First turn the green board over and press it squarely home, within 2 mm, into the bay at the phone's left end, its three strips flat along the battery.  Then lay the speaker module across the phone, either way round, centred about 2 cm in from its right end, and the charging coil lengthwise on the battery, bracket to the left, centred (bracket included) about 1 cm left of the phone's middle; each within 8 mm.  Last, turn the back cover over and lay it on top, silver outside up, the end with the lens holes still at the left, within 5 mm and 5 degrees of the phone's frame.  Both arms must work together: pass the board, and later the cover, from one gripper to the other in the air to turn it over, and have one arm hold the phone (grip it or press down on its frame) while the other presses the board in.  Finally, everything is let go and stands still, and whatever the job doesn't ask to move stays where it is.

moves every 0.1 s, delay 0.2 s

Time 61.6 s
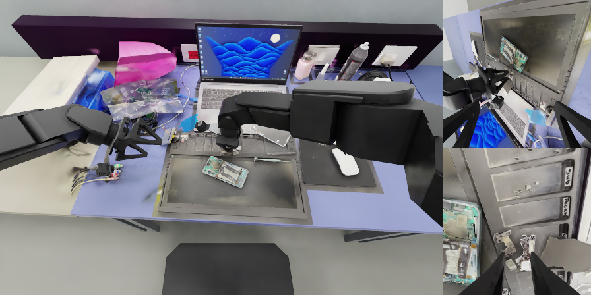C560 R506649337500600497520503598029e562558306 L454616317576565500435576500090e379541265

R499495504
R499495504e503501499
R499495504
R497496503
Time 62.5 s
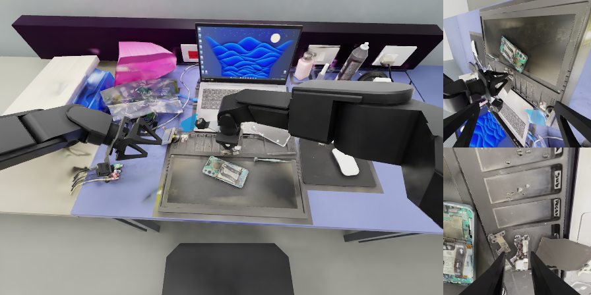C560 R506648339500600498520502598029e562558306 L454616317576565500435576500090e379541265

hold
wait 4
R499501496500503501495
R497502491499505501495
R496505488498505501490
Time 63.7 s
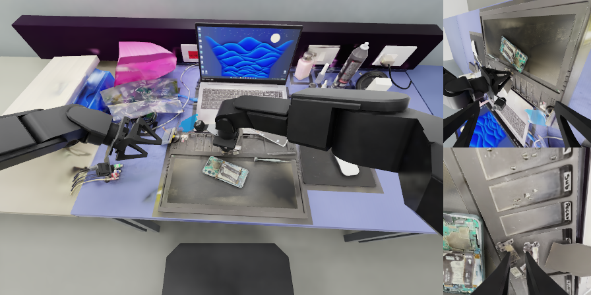C560 R504650336499600497528503596017e563561304 L454616317576565500435576500090e379541265

R501503500
R502503500
R502502500
R502502499
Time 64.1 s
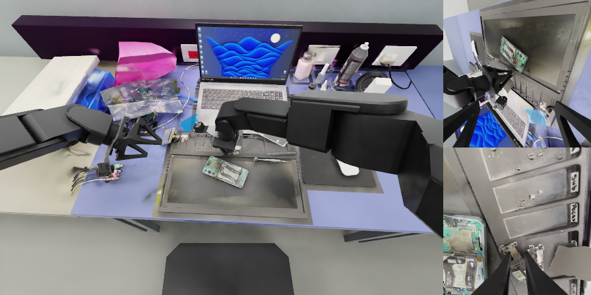C560 R504651335498600497528504596016e563562304 L454616317576565500435576500090e379541265

R502502499
R502502500
R502502500
R502502499
R502502500
R501502497
R501502495
R500502491
R499502488
R499502487
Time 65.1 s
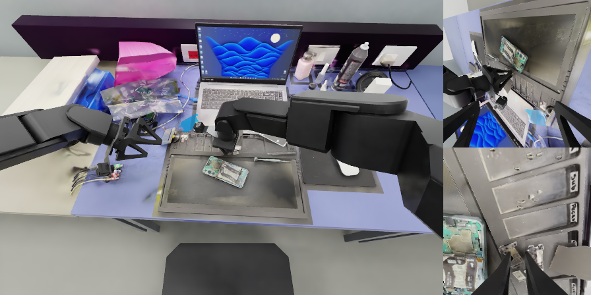C560 R504651335499600497529503596016e563562304 L454616317576565500435576500090e379541265

R500503489
R501498492
R502493494
R502489496
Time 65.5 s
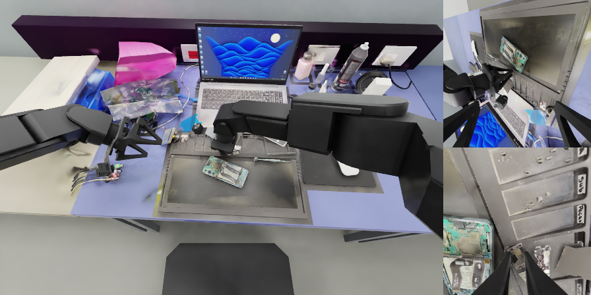C560 R503651333498600497529503596016e563562303 L454616317576565500435576500090e379541265

R503486500
R503488505500499501506
R504491511501497501506
R506492517502497500510
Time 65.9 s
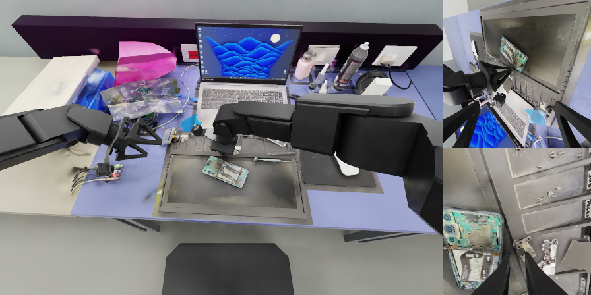C560 R503649330499600496528504596017e565562303 L454616317576565500435576500090e379541265

R509494521502497499507
R510496521502497498507
R508498519502497498500
R504501511502498499500
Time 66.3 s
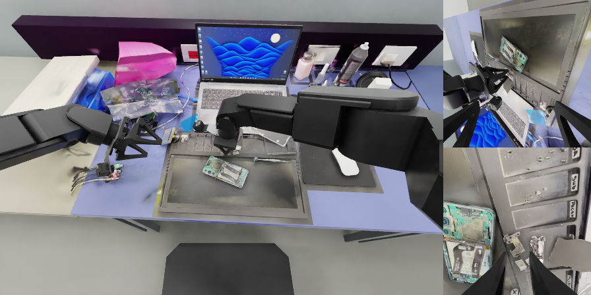C560 R505647335498600496523505597027e565560305 L454616317576565500435576500090e379541265

R504503507
R504502504
R503501503
R501500502
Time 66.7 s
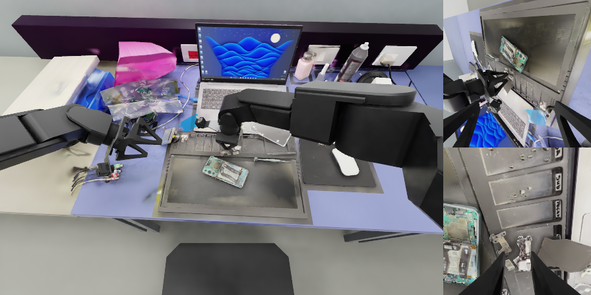C560 R506648338498600497522504597029e563558305 L454616317576565500435576500090e379541265

R501499502
R502499502
R502499502
hold
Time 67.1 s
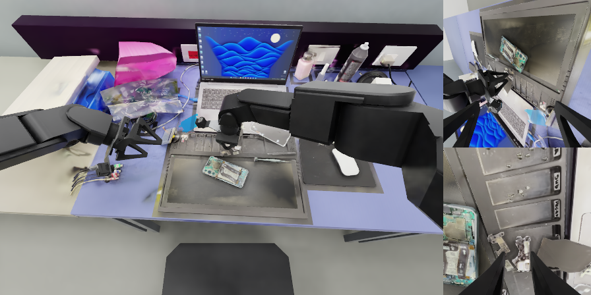C560 R506648338498600497522504597029e563558305 L454616317576565500435576500090e379541265

R500498501
R500498501
R499498501
R500498501
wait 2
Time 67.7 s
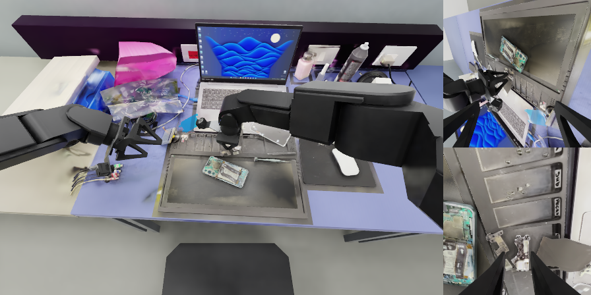C560 R506648338499600497521503598029e563558306 L454616317576565500435576500090e379541265

hold
R499500501
R497501502
R494501503
R494502505
R497504505
R500505504
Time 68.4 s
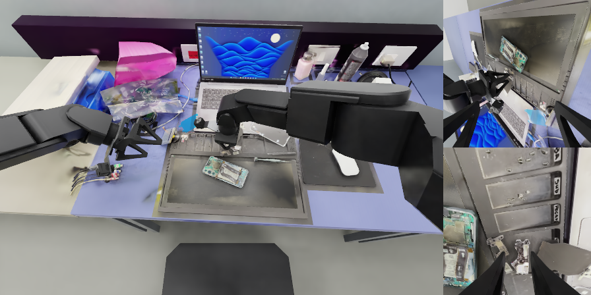C560 R504648339498600497521503598029e561558306 L454616317576565500435576500090e379541265

R502505502
R502504500
R501503499
R500503498
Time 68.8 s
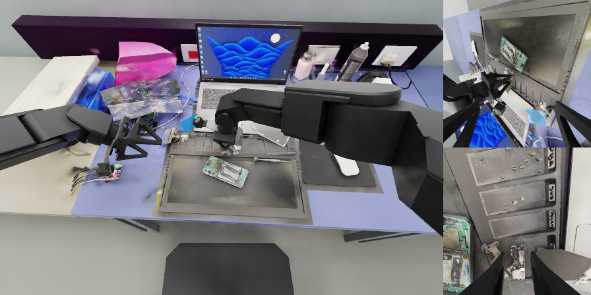C560 R504649340499600498521502598029e558558306 L454616317576565500435576500090e379541265

R500502498
R500502498
R500502498
R500502498
R500501498
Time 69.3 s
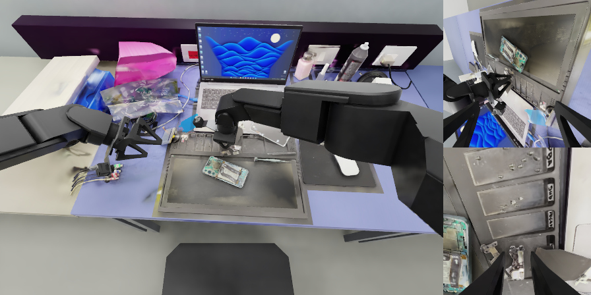C560 R504650341499600498521502598029e558558306 L454616317576565500435576500090e379541265

R500501498
R500501498
R500501498
hold
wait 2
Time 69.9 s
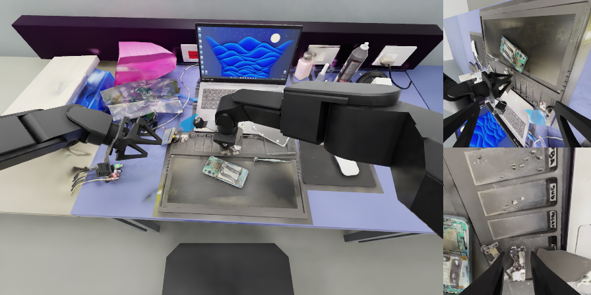C560 R504650340499600498521502598030e558558306 L454616317576565500435576500090e379541265

R500501500500500500495
R501503500500500500495
R501504500
R501505500
R500504500
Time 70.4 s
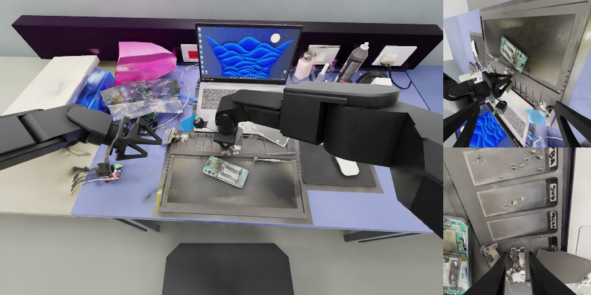C560 R504651340499600498521502598025e558559306 L454616317576565500435576500090e379541265

R500502500
hold
hold
R500501500500500499495
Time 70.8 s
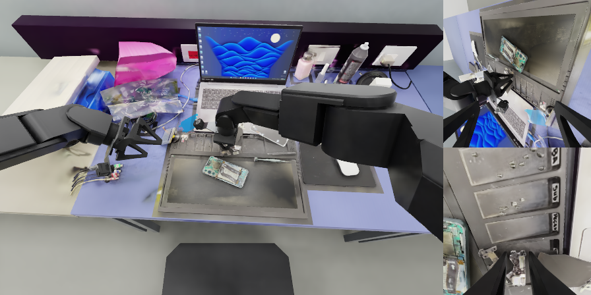C560 R504652340499600498521502598025e557559305 L454616317576565500435576500090e379541265

R500501500500500499495
R500501500500500500493
R502501500500500500493
R502501501500501500493
R502501501501501500493
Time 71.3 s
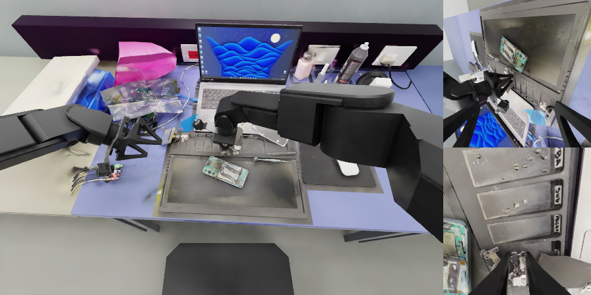C560 R503652340499600497520503598019e556559305 L454616317576565500435576500090e379541265

R502501501501501500495
R502501501500501500495
R502501500500500500507
R503501500
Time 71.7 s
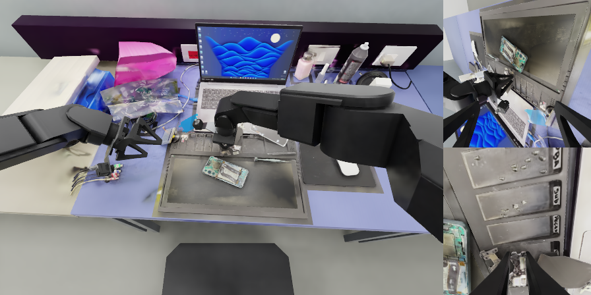C560 R503652340499600498521502598019e556559305 L454616317576565500435576500090e379541265

R503501500
R503501500
R503501500
R503501500
R503501500
R502501500
R501497500
R501493500
R501486499500503500500
R501479498500506501500
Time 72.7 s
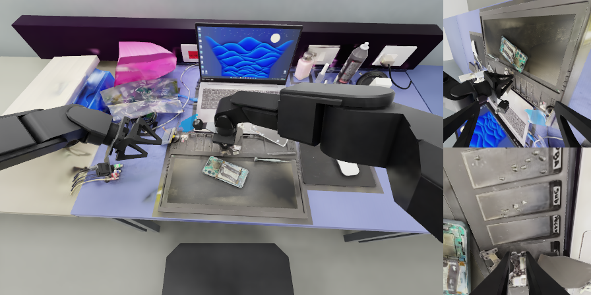C560 R503652340499600498521502598019e557559305 L454616317576565500435576500090e379541265

R504478494500517502500
R506480490500526502500
R505486479499531504500
R504493471499535504500
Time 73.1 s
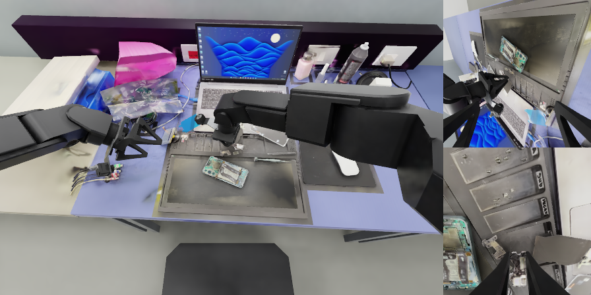C560 R506646340503600500540499592019e563560304 L454616317576565500435576500090e379541265

R504492470498536504500
R504489473499535504500
R505488477500536504500
R507490478500536503500
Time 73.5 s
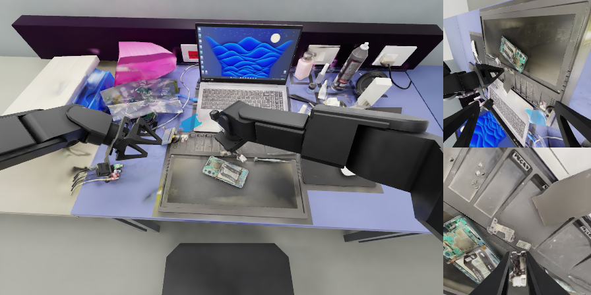C560 R510645331502600500582498558019e573568298 L454616317576565500435576500090e379541265

R508491479500537502500
R508490480501537502500
R506492481501534503500
R504494481500532503500
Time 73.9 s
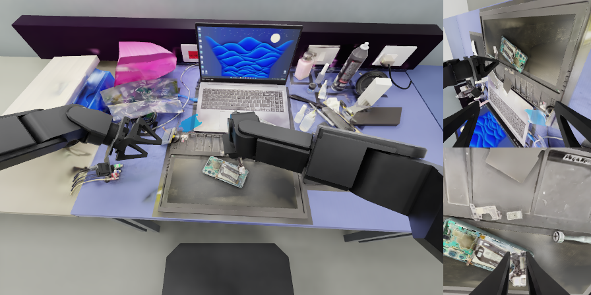C560 R516643323502600500600498504019e576577291 L454616317576565500435576500090e379541265

R500501487500523503500e495516484
R496507493501514503500
R497509495499508502500
R498510497499503502500
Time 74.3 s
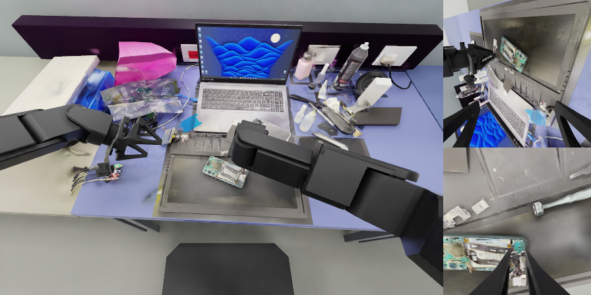C560 R519644317502600501594499465019e576584284 L454616317576565500435576500090e379541265

R500504502
R501500502
R501498503
R500497503
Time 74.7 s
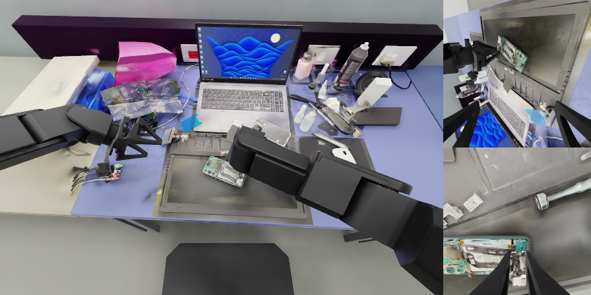C560 R518647315500600500592500461019e574588280 L454616317576565500435576500090e379541265

R501498503
R500498503
R500498502
R500498501
R500498501
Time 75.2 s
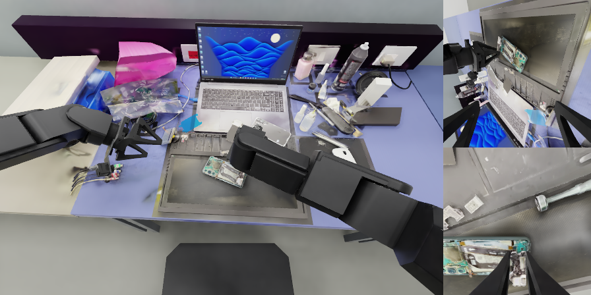C560 R518647315500600500592500461019e574588280 L454616317576565500435576500090e379541265

R500498501
hold
R499501500
R499504499
R498508499
R497512496
R498510495
R500507496
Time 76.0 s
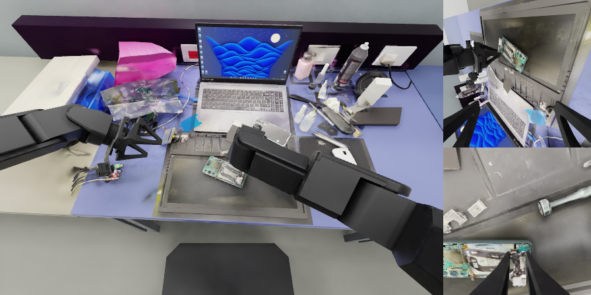C560 R518648316499600502592501461019e574588280 L454616317576565500435576500090e379541265

R501503499
R501502498
R500502498e497503496
R500502498
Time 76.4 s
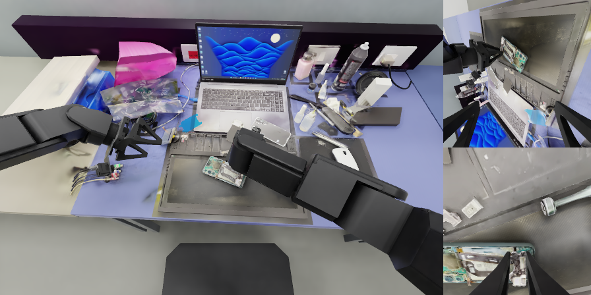C560 R517650316499600501592501460019e573590278 L454616317576565500435576500090e379541265

R499502497
R500501497
hold
hold
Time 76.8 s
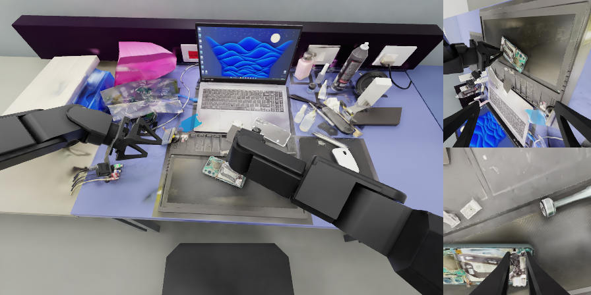C560 R518650316500600501592501460019e572590277 L454616317576565500435576500090e379541265

R500500499499500500514
R500500500500500499514
R500499501500500499510
hold
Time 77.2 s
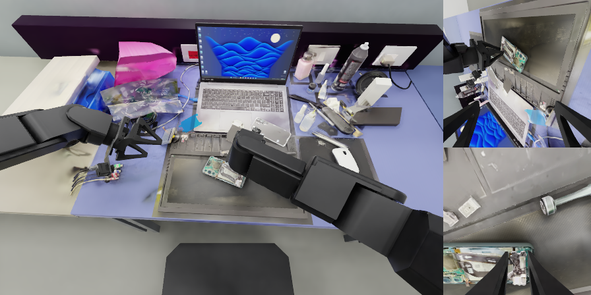C560 R518650315500600500592500460026e572590277 L454616317576565500435576500090e379541265

R500499502
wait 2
R501495501
R501492502
R500484506502499500506
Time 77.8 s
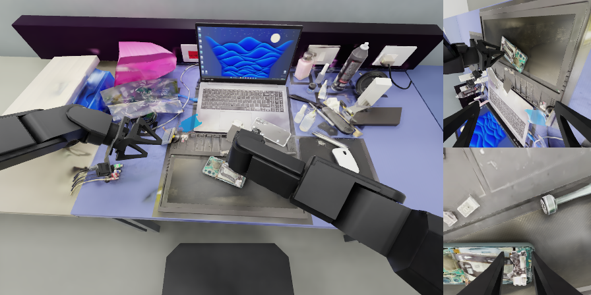C560 R517651315500600499592500460032e572590278 L454616317576565500435576500090e379541265

R500478509502499500506
R499476525504499501514
R502480538504499500512
R501486548504500500517
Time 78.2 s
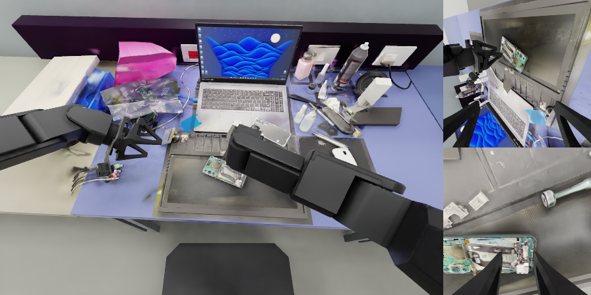C560 R516646316500600500592500461039e571587282 L454616317576565500435576500090e379541265

R500490557504501500512
R495491557503502501516
R497492558502502500511
R501497552502502500508
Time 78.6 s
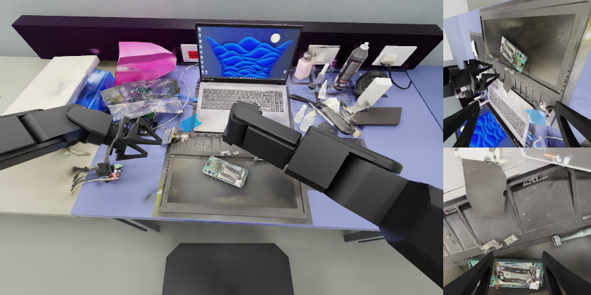C560 R515640336500600507593502464059e568581289 L454616317576565500435576500090e379541265

R503501546501503500500
R504512527499504500500
R504518515499504500500
R503519503498502501500
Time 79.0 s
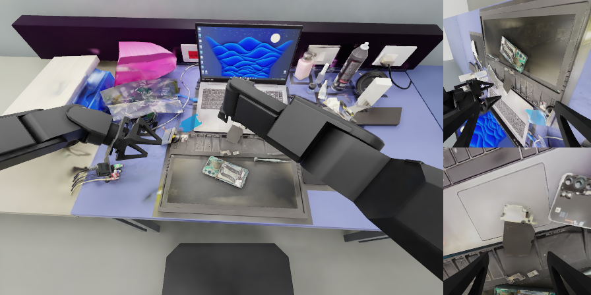C560 R513639356501599513594504465068e558574296 L454616317576565500435576500090e379541265

R504515498497502501500
R502508498498502501500
R499503498
R496500498
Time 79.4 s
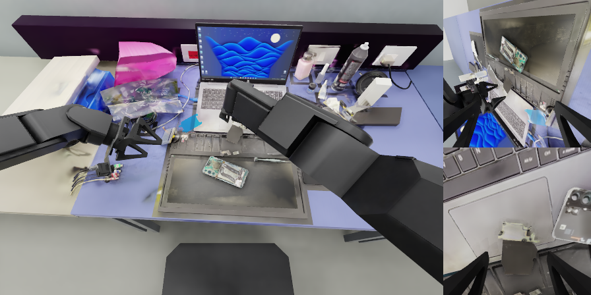C560 R515645359502599512593502464068e554572297 L454616317576565500435576500090e379541265

R497499499
R498500499
hold
hold
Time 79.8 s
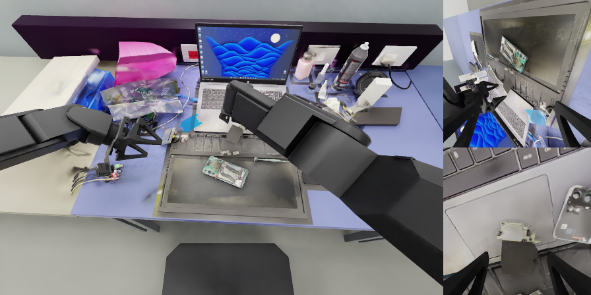C560 R514645358502599512593503463068e553572297 L454616317576565500435576500090e379541265

hold
R500502500
R501505500
R501508499501501500500
R500509498
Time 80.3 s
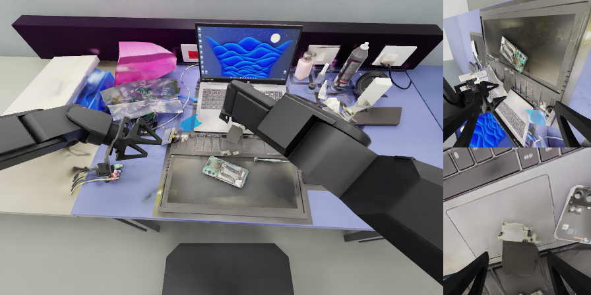C560 R514646359501599512593503463068e553573297 L454616317576565500435576500090e379541265

R499510496
R499509496
R500506497
R500505498
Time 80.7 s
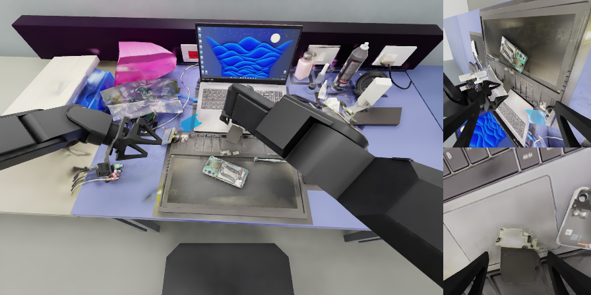C560 R515648359501599513593504462068e552573296 L454616317576565500435576500090e379541265

R499503498
R499502497
R499501498
R499501498
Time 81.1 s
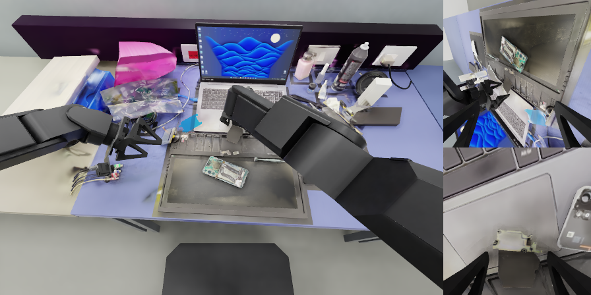C560 R515650359501599513593504462068e551573296 L454616317576565500435576500090e379541265

R499501498
R499501498
R499500499
hold
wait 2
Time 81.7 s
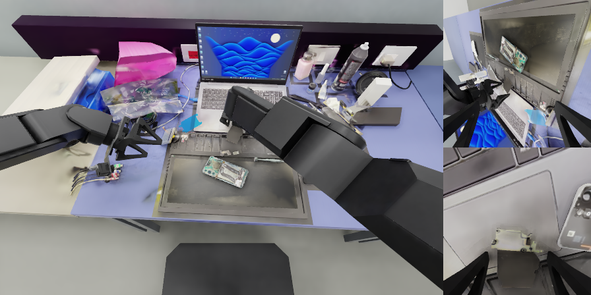C560 R515650358501599513593504462068e551573296 L454616317576565500435576500090e379541265

R499500500
R499502500
R500502500
R502502500
R502502500
R502502499
R502502499500500499495
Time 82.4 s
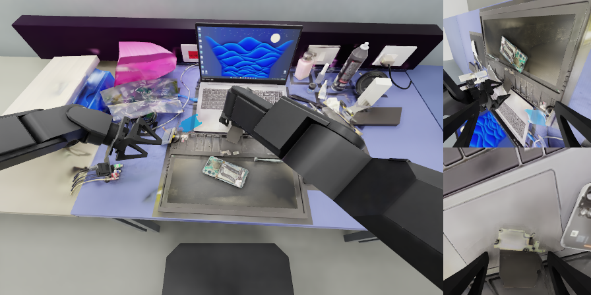C560 R514650359501599513593504462069e551573296 L454616317576565500435576500090e379541265

R502502499500500500495
R502502499500500500494
R501502499500500500494
R501503499500500500495
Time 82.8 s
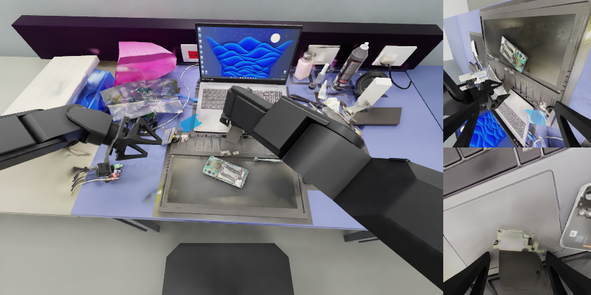C560 R514650359501599513592504462065e551573296 L454616317576565500435576500090e379541265

R501502499500500500494
R501502499499500500494
R500502499499499500494
R500502499500499500494
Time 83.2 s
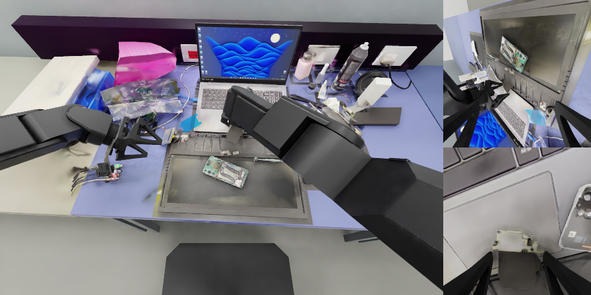C560 R515650359501599513592504461058e551573296 L454616317576565500435576500090e379541265

R500502499500500500495
R499502499500500500495
R499502499500499500507
R499502499
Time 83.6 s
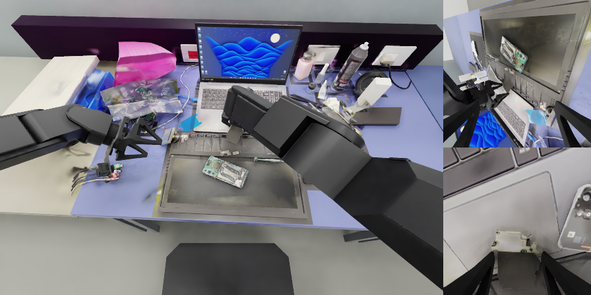C560 R515650359501599513592504461055e551573296 L454616317576565500435576500090e379541265

R500502499
R500502499
R500502499
R500502499
R500502499
R500502499
R500498499
R500493500
R501485500
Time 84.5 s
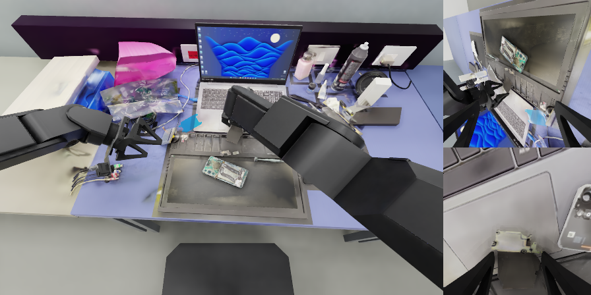C560 R515650359501599513592504461055e551573296 L454616317576565500435576500090e379541265

R502478502502498499500
R502478497502489498500
R501482489501481497500
R496489478500471496500
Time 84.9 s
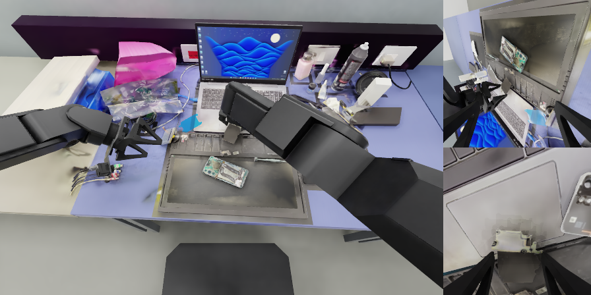C560 R512645357499600510593505464055e553573296 L454616317576565500435576500090e379541265

R491493470499464496500
R489494466499460495500
R489495465499460495500
R489494465499460496500
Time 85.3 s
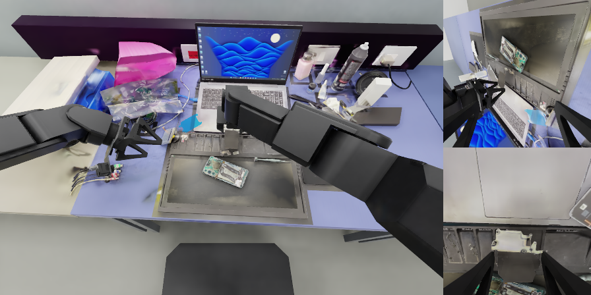C560 R508641346498600505600502504055e562573296 L454616317576565500435576500090e379541265

R490493466498460496500
R491492470499461496500e508480513
R491491471500461496500e502476516
R493495473499465496500
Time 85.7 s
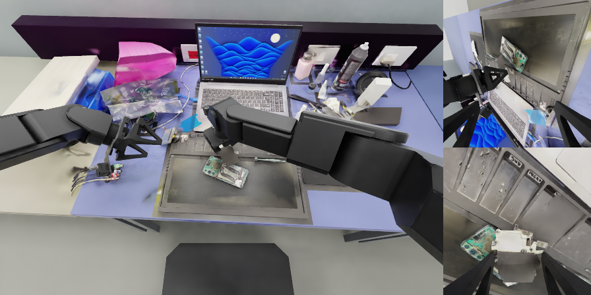C560 R501641330501600498581501558055e567571297 L454616317576565500435576500090e379541265

R494501474498469496500
R498512482498480497500
R499516492500489498500
R500515498501496499500e489493505
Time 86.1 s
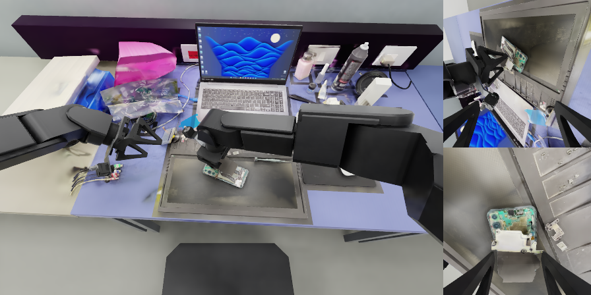C560 R497641318505600497546501589055e566566301 L454616317576565500435576500090e379541265

R504515501e491492505
R508507506501499496500
R505500509502500498500
R503498506
